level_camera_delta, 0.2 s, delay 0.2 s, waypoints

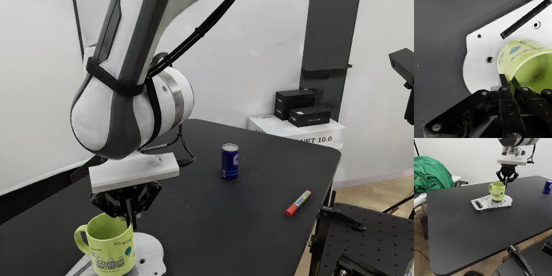R -150 412 498, 0 100 0, -92 0 -39, 6. Camera 540, 0 42 91, 100 0 0

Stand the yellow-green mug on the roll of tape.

R504500500500500500494
